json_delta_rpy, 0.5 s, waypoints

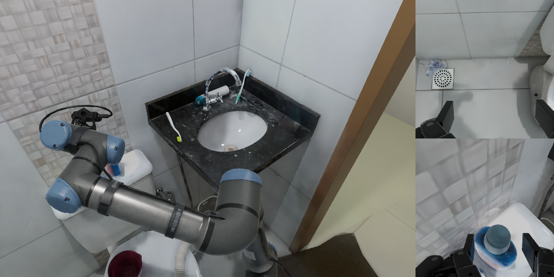R 662 -98 27, 53 -38 -76, -59 -81 -1, 55. L 371 363 -70, 47 1 -88, 2 -100 0, 87. Camera -118 1 701, 60 -43 -68, -58 -81 1

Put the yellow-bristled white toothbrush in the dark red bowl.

{"right": {"position": {"x": -13.7, "y": 9.6, "z": 21.2}, "rotation": {"roll": 0.2, "pitch": -0.2, "yaw": 0.0}, "grip": 0.41}}
